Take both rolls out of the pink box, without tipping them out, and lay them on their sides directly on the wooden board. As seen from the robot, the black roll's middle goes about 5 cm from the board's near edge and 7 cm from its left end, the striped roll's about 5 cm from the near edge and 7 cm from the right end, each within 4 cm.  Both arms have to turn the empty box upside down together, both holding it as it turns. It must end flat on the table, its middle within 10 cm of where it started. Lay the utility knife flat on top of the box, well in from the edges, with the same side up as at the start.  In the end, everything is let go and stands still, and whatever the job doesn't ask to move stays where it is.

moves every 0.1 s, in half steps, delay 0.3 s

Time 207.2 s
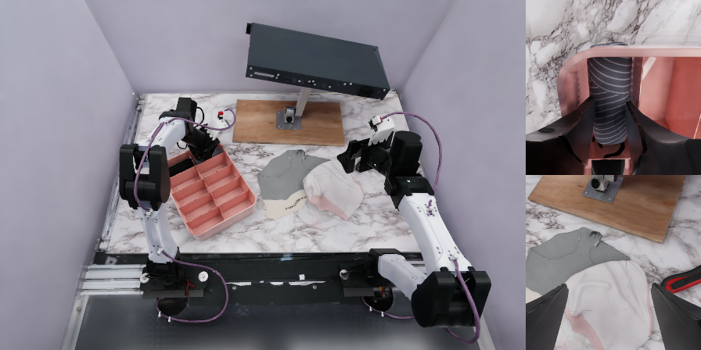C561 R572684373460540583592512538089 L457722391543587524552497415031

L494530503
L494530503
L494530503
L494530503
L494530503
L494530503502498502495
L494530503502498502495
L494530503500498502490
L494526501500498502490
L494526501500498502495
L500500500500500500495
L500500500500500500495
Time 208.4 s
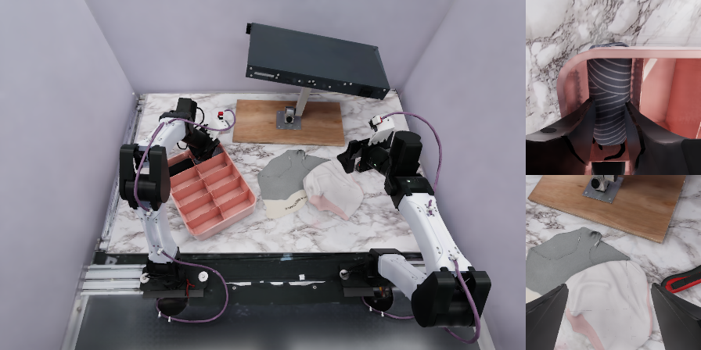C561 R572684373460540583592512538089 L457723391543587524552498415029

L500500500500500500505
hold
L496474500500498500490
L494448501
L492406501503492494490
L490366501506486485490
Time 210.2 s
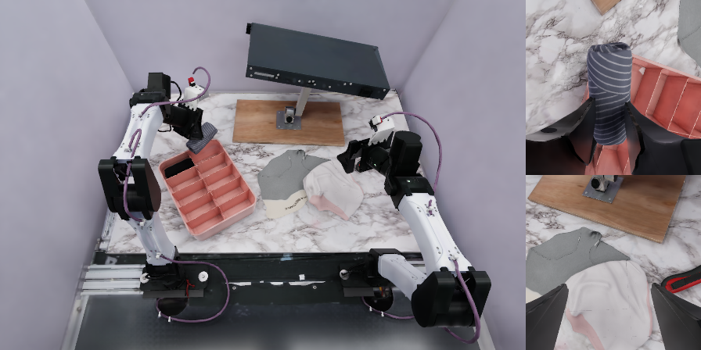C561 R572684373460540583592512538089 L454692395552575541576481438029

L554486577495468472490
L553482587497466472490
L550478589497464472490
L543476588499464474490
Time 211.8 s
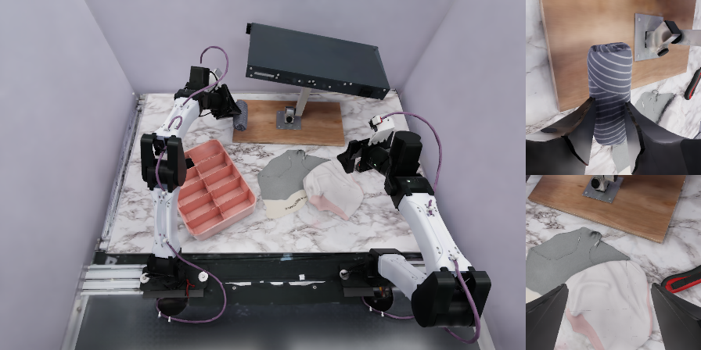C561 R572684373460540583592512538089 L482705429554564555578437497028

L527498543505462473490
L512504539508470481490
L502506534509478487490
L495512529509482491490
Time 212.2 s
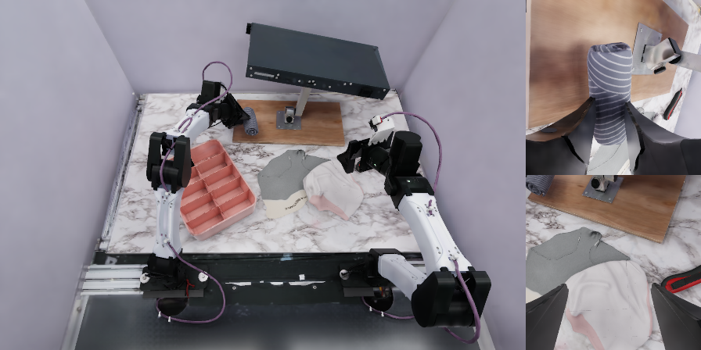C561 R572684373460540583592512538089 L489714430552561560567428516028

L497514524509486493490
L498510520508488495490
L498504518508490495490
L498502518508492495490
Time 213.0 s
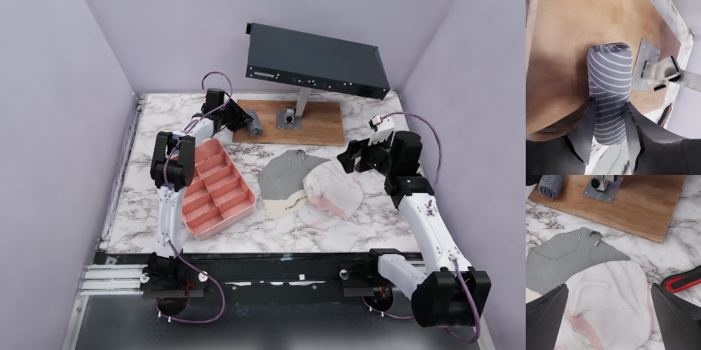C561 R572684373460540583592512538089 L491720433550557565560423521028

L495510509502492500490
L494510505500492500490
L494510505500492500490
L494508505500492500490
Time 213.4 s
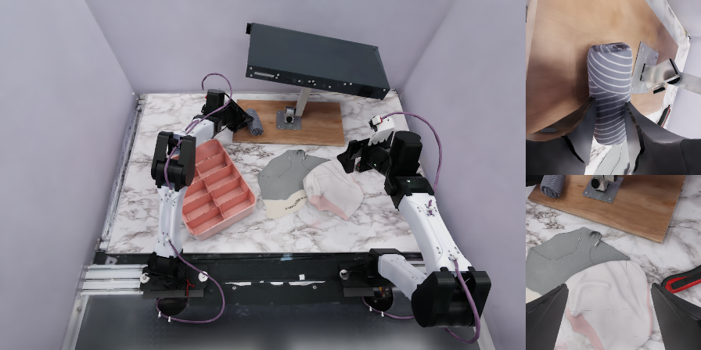C561 R572684373460540583592512538089 L491721434551555566559422520028

L496508502500494500490
L496508502500494502490
L496508502
L496506500
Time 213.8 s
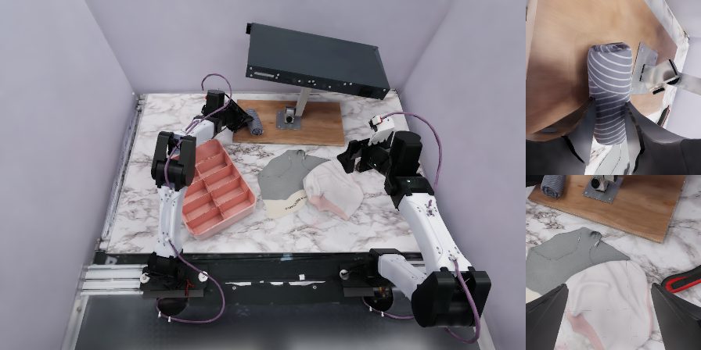C561 R572684373460540583592512538089 L491721434551554567558421520028

L494506501
L494506499
L494506499
L494506499
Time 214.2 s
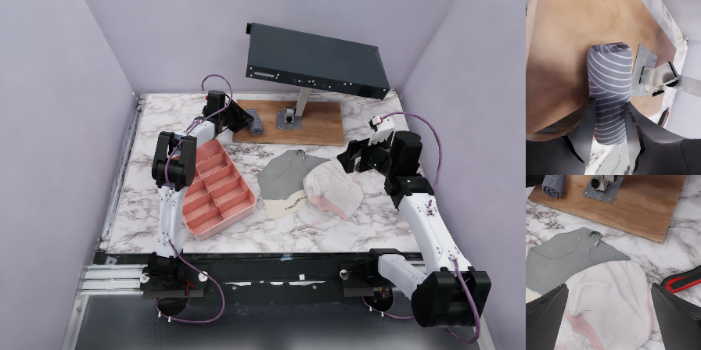C561 R572684373460540583592512538089 L492721435550554568558421520028

L494506499
L494504499
L494504499
L494506499
L494504499
L496504498
L496504498
L496504498
L496504498
L498504498
L498504498
L498504498
L498504498498500500528
L500504498498500500528
L502502498498502500522
L511482505506506495500
L509482505506506495500
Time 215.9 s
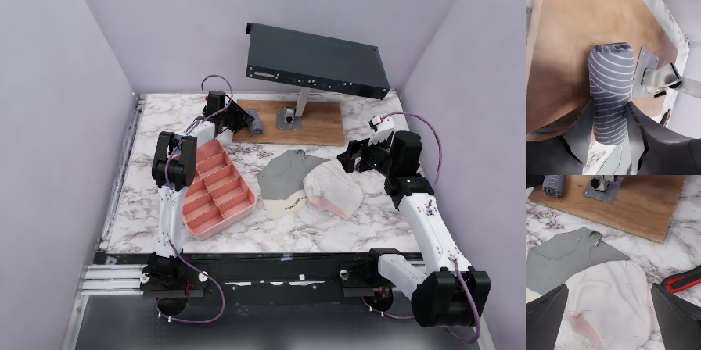C561 R572684373460540583592512538089 L491723434547556568559423523043

L511482505506506495500
L503458494506506495500
L496434482506506495500
L483418468508512499500
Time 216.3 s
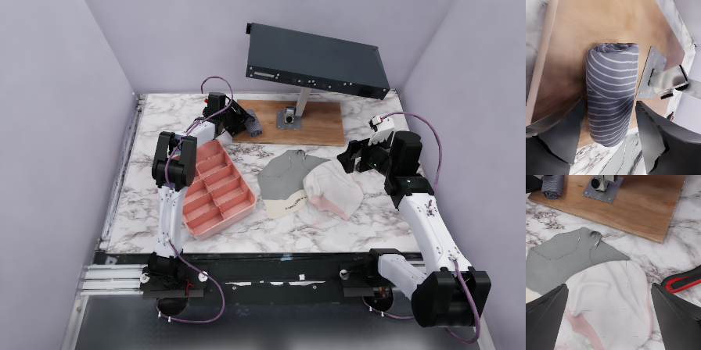C561 R572684373460540583592512538089 L490724434546558567559423525054

L471402457512516503500
L457394458521528508500
L452386461531538511500
L452384461537548512500
L455390452540554514500
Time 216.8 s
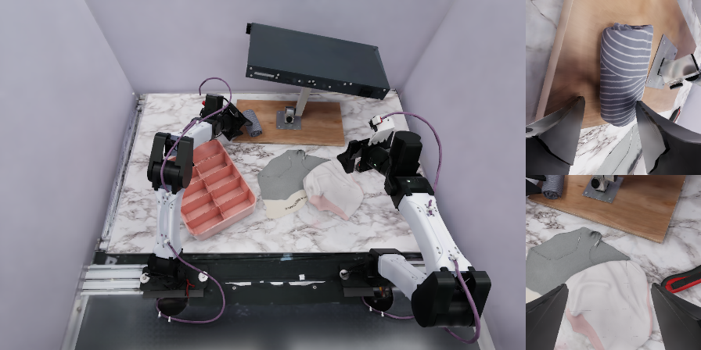C561 R572684373460540583592512538089 L486724427544564563564428528054

R475510513502500498500 L465400455537554512500
R451520527502502498500 L473406457535552510500
R434526537504502496500 L480412462533548507500
R430532544506506495500 L482416462533546507500
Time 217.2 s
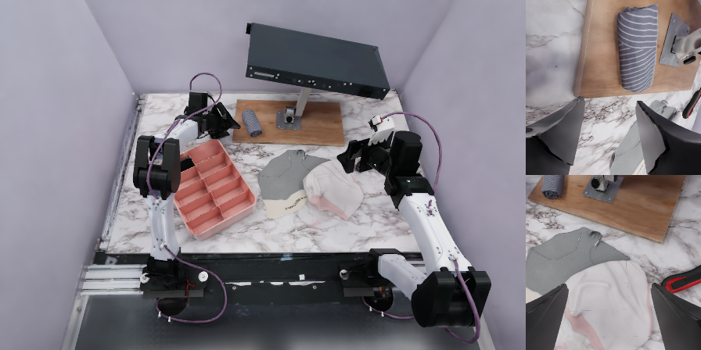C561 R572684373461540583592512538089 L475718420546565560575435514054

R437526549508512497500 L478414464533546507500
R439518553512514497500 L478412466533544505500
R437514555512514499500 L477412468533544505500
R436510557514514499500 L476414466533544505500
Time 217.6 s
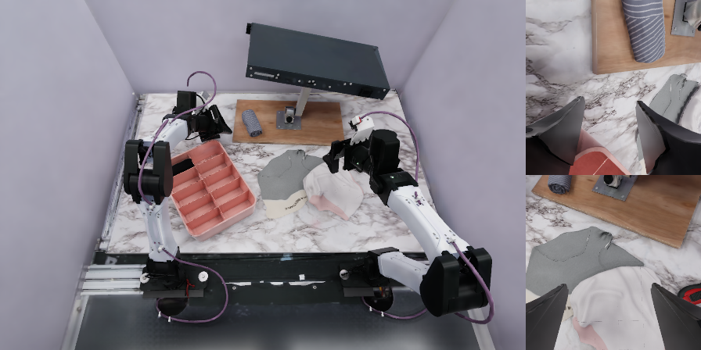C561 R561690376459543580590509542089 L469715413550567555581442497054

R438502557516512500500 L481418468533542505500
R432492561518512500500 L480424466533544505500
R428480566520512502500 L480430466533544505500
R425474568523512504500 L480434466533542505500
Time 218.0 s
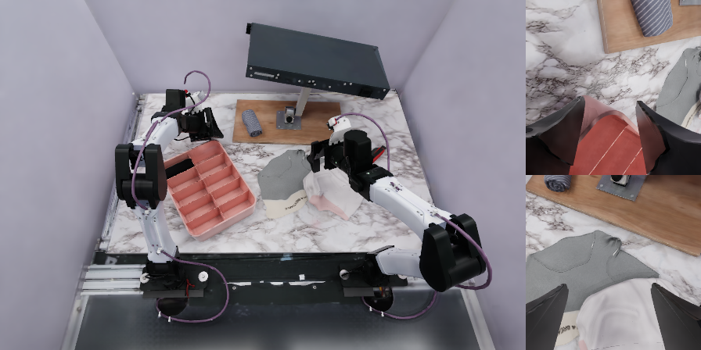C561 R550699381462546580592505540089 L462711407552569551584450482054

R424478566521510504500 L476440464533542505500
R424484564519510504500 L476444464533544505500
R426484560519510504500 L479444468532542503500
R424486560517510504500 L479446470532542503500
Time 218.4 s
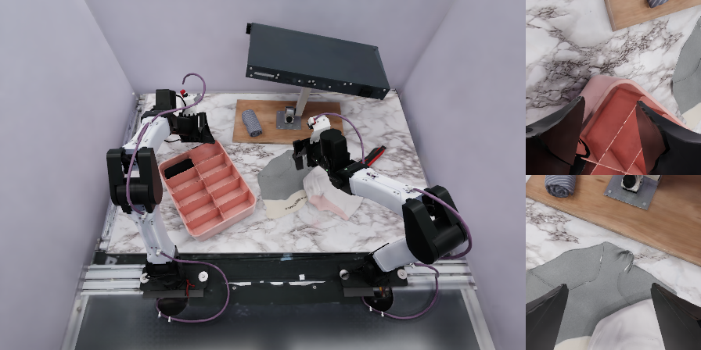C561 R539704387465545582592501539089 L456709400553571546585458467054

R422488560517510504500 L479448468532542503500
R424488562515510505500 L481448470532542503500
R426490566511510505500 L479450470532542503500
R429490568507508505500 L481450470532540503500
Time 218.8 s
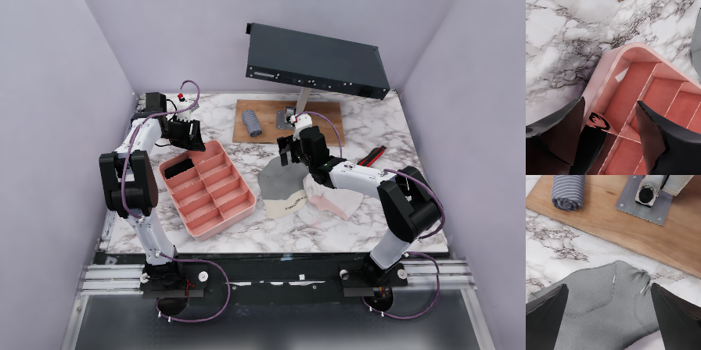C561 R528708394468544584593497537089 L449710394554574541581467452054

R433490567505508506500 L483452472532538503500
R434498565500506504500 L481454472532538503500
R436508561496506502500 L481454472530538503500
R439512555494504501500 L483458474528536501500
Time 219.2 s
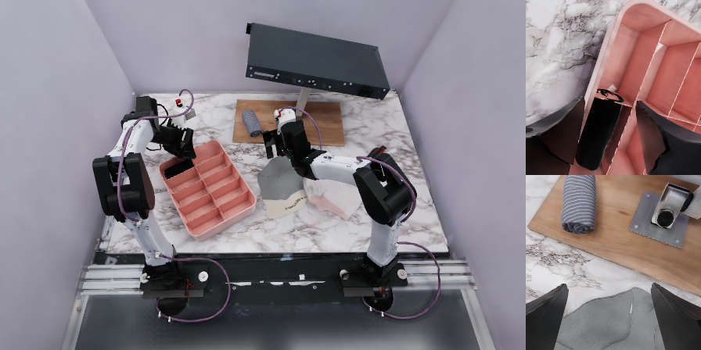C561 R517710404470541586594496535089 L442710387554576536575476438054

R456508539494504501500 L492458483526528497500
R465508528494504501500 L497458488526526495500
R468504523494504501500 L499460494526522495500
R465500526 L500460496525520493500
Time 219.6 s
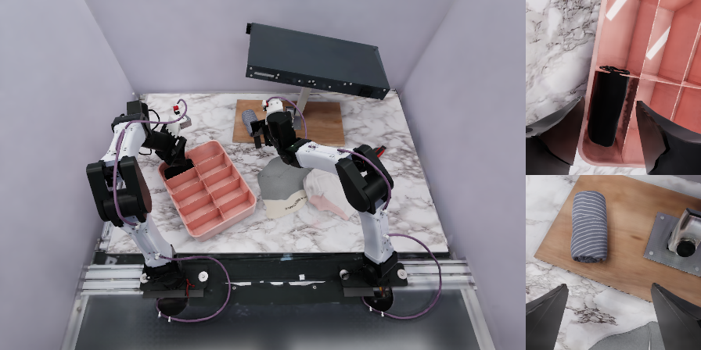C561 R508712414470542586594497534089 L436710381553578532566485427055

R468502523 L500460500525516493500
R474504517496502500500 L502458502523514494500
R477502512 L505458506523512492500
R477498512 L507458509521510492500
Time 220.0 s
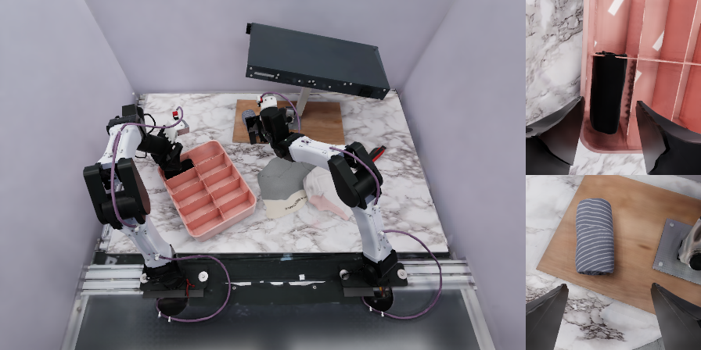C561 R503714418471544585594498533089 L433710377553579529559490420055

R477496512 L505460510521510492500
R475496513498502502500 L505460510521508492500
R477496510 L505460510521508492500
R481494508 L507460513521504492500
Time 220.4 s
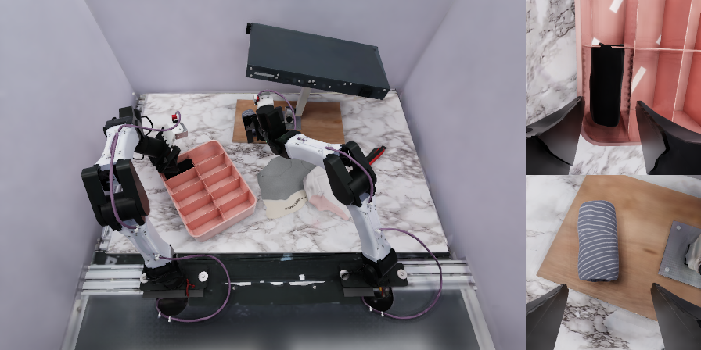C561 R501715421472546584594498533089 L432710375553580528555492417055

R486494503 L510460515519502490500
R488492501 L512460517519502490500
R488492501 L510460519519500490500
R488490501 L510460519519500490500
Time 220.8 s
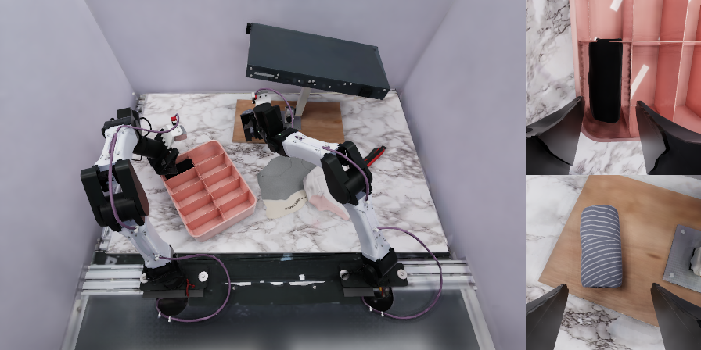C561 R500716422472547584595499532089 L431710374554580527553493415055

R488490501 L512462519517500488500
R490490501 L514470519515502488500
R494494501 L514482517511502489500
L510488515507502491500
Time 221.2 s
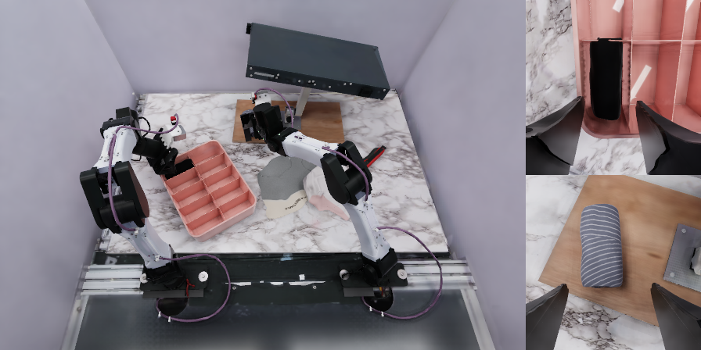C561 R499716422472547584595499532089 L431708374553579529553496415055

L505492512506500495500
L501494508
L499496506
L498498504
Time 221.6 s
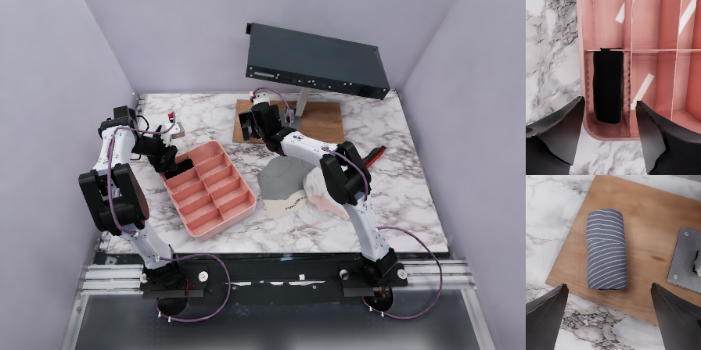C561 R498715422472546584595500532089 L432706375557576532552497415055

hold
hold
R486512524500494500500 L496522500498498502478
R475524545500488500500 L494540501498498502478
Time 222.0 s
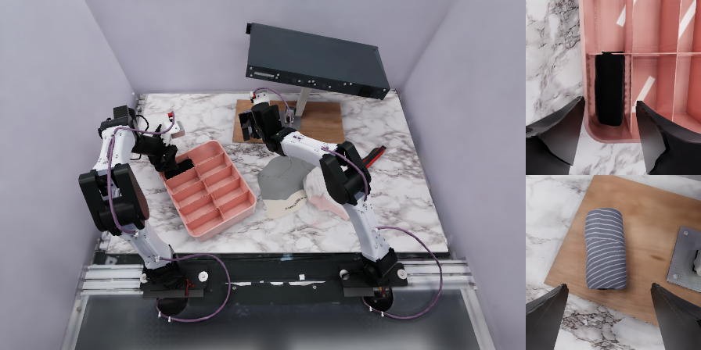C561 R498715422472546584595499532089 L433705376558575533552498415055

R470532555500484498500 L496554498498498500484
R478548542498486496500 L497570490494498499500
R493548531497488494500 L499574488492498499500
R499538524498492496500 L499570490492498499500
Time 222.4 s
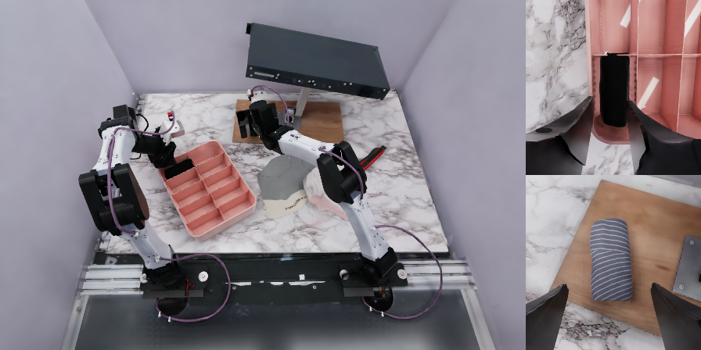C561 R494715426470544584594501533089 L432706378557574535552501414033

R500518518500494498500 L501560490492498499500
R498510518 L501556490492498499500
R500510516 L503552488492498499500
R500510518 L503554486490498499500
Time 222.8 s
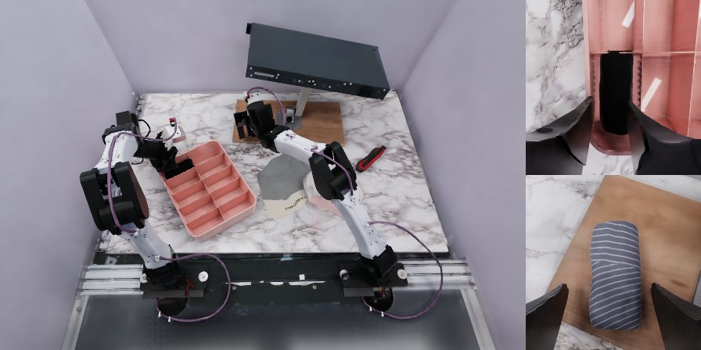C561 R492724431467546582593500537089 L432712378557574536552502415033

R504518516 L503554488490498499500
R506518515 L501554488490498499500
R506518515 L501554488490498499500
R504512516 L501554488490498499500
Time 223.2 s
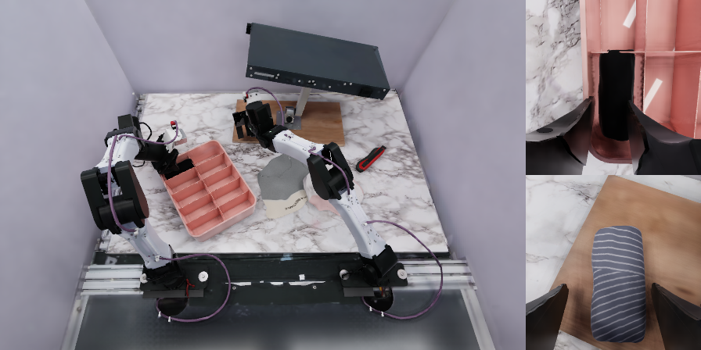C561 R490725432467546582593501537089 L432715378557574537552502415033

R505506514 L501552488490498501500
R505502510 L499548488490498501500
R507500507 L497546488490498503500
R507498507 L497544488490500503500
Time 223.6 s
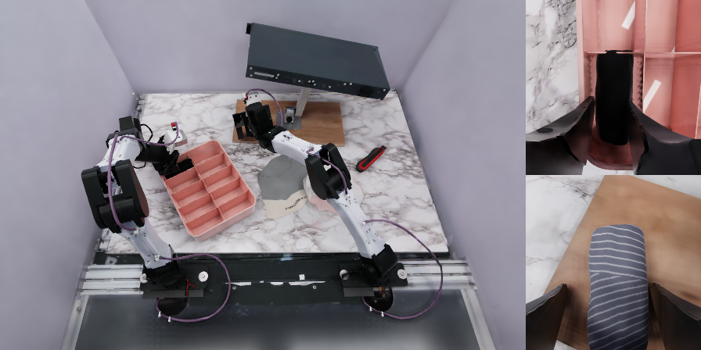C561 R490728434467546582593501537089 L432716378558573537552501415033

R507498507 L497542486490500503500
R507498507 L497542486490500503500
R507498507 L497538486490498503500
R504500504 L497532486490498503500
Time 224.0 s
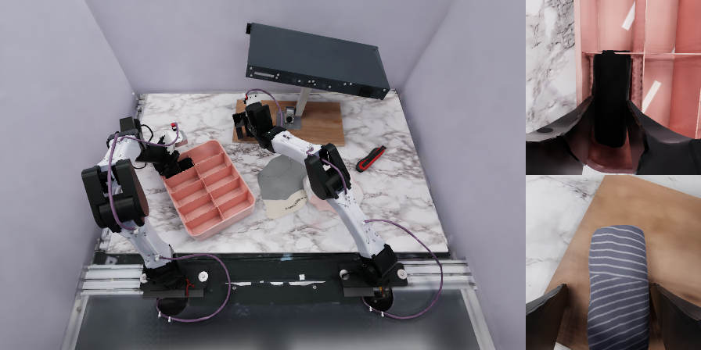C561 R490728434467546582593501537089 L432717378558573537553501415033

L495528488490498505500
L495524488490498505500
R498502496 L495524488490498505500
L495524486490498505500
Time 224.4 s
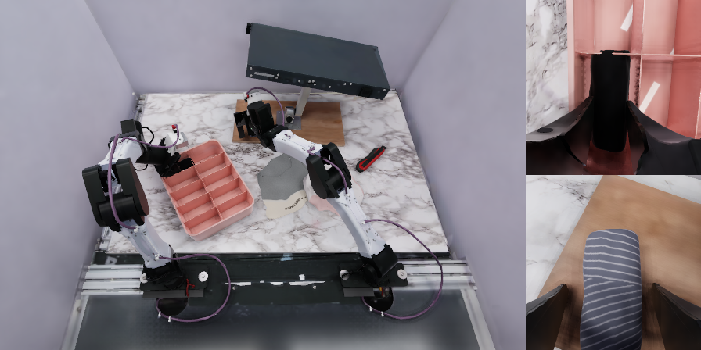C561 R491728435466546582593500538089 L433719378559572537552501415032

L495524486490498505500
L495524486490498505500
R500502498500500500495 L495524486490498505495
R500502500500500500495 L495522486490498505495
R502502500500500500490 L495522486490498505490
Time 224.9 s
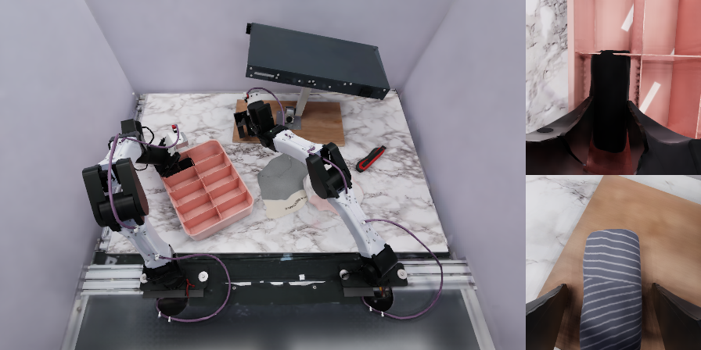C561 R491728435466546582592500538089 L433719378559572537552501415032

R500502500500500500490 L494520485488498503490
R500502498500500500490 L496520484488498503490
R500502498500500500490 L496518484488498503490
R502502500500500500490 L496518484490498503495
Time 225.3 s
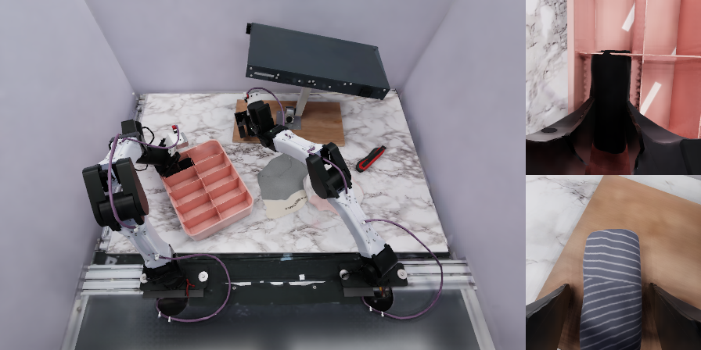C561 R491728435466546582592500538081 L432720378558572537552501415028

R502502500500500500490 L496518484490498503495
R502502500500500500490 L496518484490498503495
R500502498500500500490 L496518484490498503505
R500500498500500500490 L496518484490498503500
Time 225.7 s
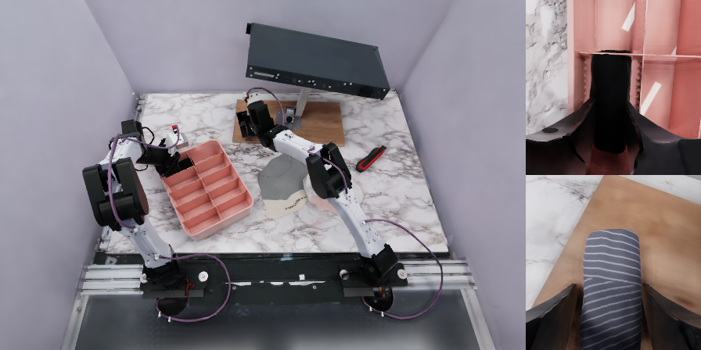C561 R491728435466546582592500538067 L432720378558572537552501415027

R498498500500500500490 L496518484490498503500
R500496502500500500490 L496518484490498503500
R500496502500500500490 L496518484488498503500
R500496502500500500490 L496518484490498503500
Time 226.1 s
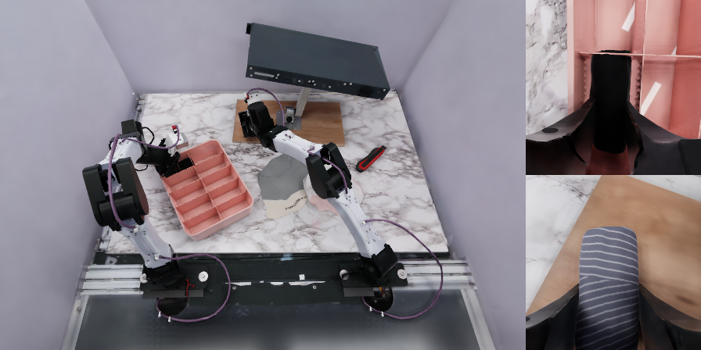C561 R491729435466546582592500538054 L432720378558572537552501415027

R498496500500500500490 L496518484490498503500
R498496500500500500490 L496518484490498503500
R498496500500500500495 L496518484488498503500
R500496502500500500495 L496518484490498503500
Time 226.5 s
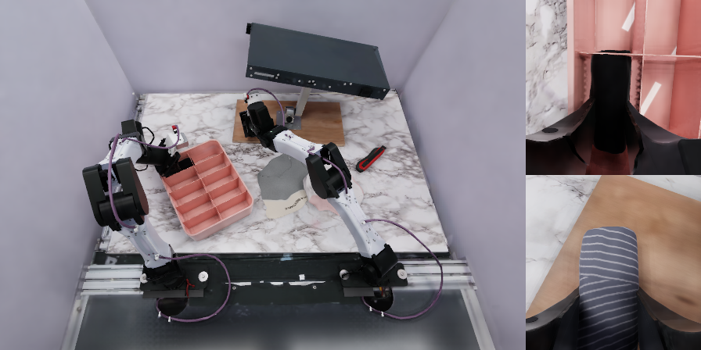C561 R491729435466546582592500538047 L432720378558572537552501415027

R500496502500500500495 L496518484490498503500
R500496502500500500505 L496518484490498503500
L496518484490498503500
R498496500 L496518484490498503500
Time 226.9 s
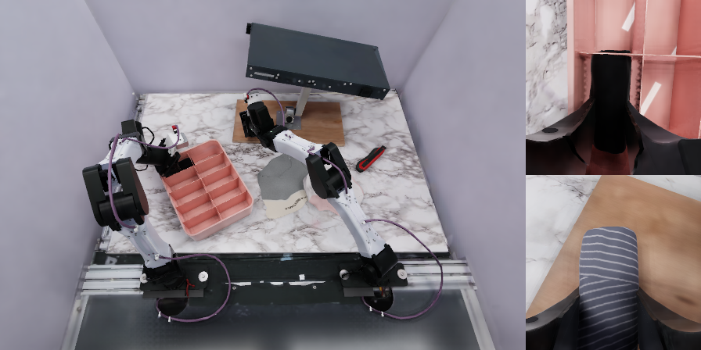C561 R491729435466547582592500538047 L432720378558572537552501415027

R498496500 L496518484490498503500
L496518484490498503500
L496518484490498503500
L496518484488498503500
L496518484490498503500
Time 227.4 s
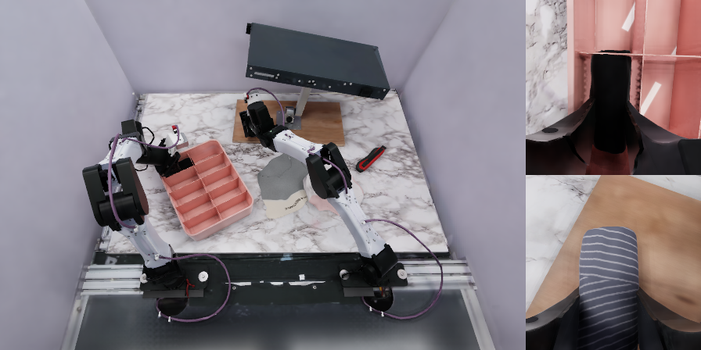C561 R491729435466547582592499539047 L432720378558572537552501415027

R516472476500502500490 L496478484490498505490
R531446452500504498490 L496438484490498505490
R551444434498508496490 L496408480497500508490
R565442427497514494490 L498382482505500514490
R565442433502516496490 L502366482518502514490
R546452455504514500490 L505384487519502512490
R544456455504516500490 L507382491524502514490
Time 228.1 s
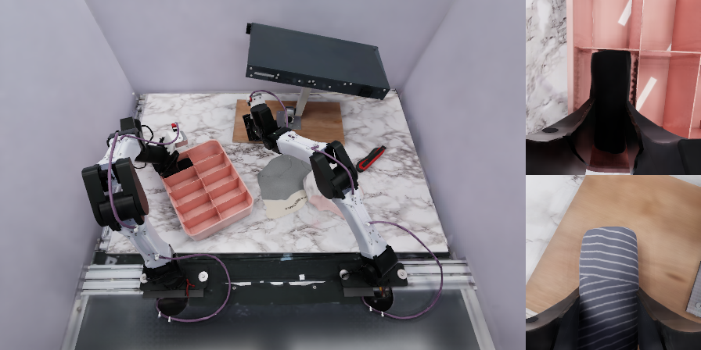C561 R497727428468551580593498538047 L431717377557575534553499415027

R545460453506518499490 L511386493526502515490
R560466437502520498490 L515374492530504519490
R545460451504516500490 L514386497528504517490
R546452455506516501490 L521386508530502517490
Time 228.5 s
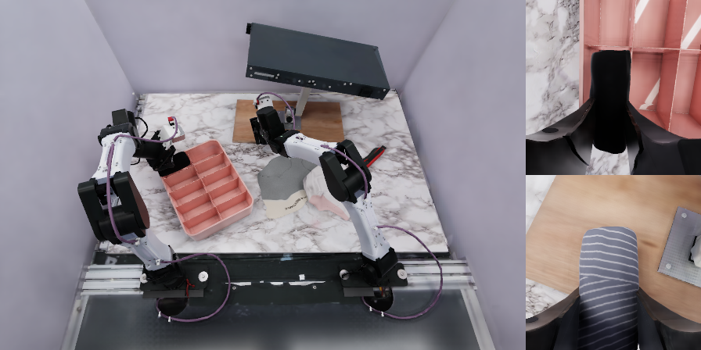C561 R505724421475554581594494533047 L431705375552576540554508416027

R553456450506518499490 L528394515530502517490
R566470435502520496490 L534396519530502519490
R571470430502522496490 L548408539538502518490
R571468430502522496490 L556424556544500519490
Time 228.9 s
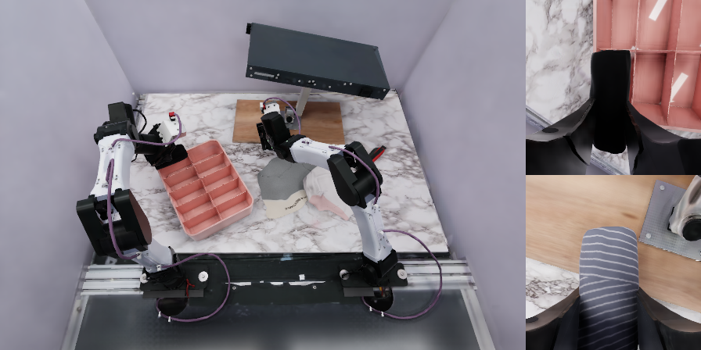C561 R512723414482555581596491528047 L432694375546575547551521417027

R575472426499524494490 L564444570546500517490
R577478428499524494490 L564468572544500516490
R577484430497522492490 L558478574544498514490
R579490429497522490490 L557476581546496513490
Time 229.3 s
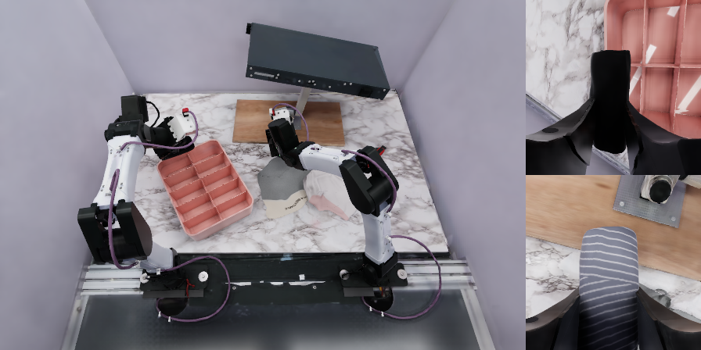C561 R522720405489557582597488521047 L440688379541574554545535418027

R563494445497518492490 L541466568539496510490
R563498471500516496490 L544468572539496508490
R566502493502514500490 L546470576539496510490
R577508506504514502490 L561478580541498512490
